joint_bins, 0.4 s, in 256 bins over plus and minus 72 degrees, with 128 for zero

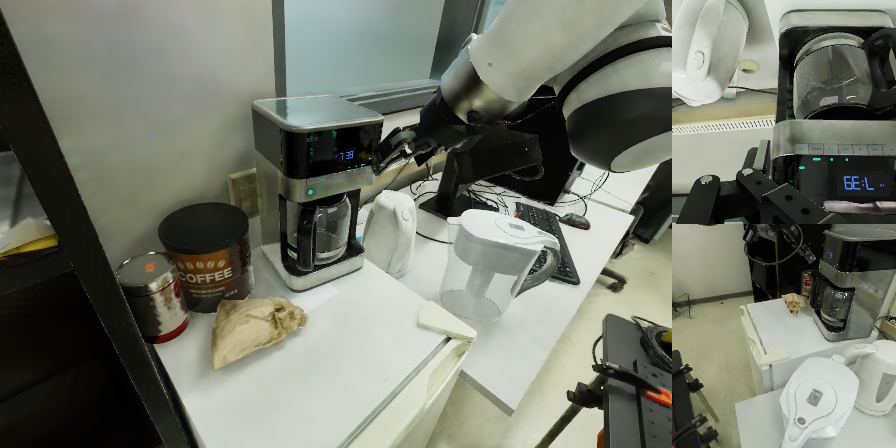R joints -16 -1 22 -129 -48 156 69, 636 51 309, 57 -23 -79, 37 93 0, 88. Camera 431 523 518, 47 -69 -55, -80 -59 6

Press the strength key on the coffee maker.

done
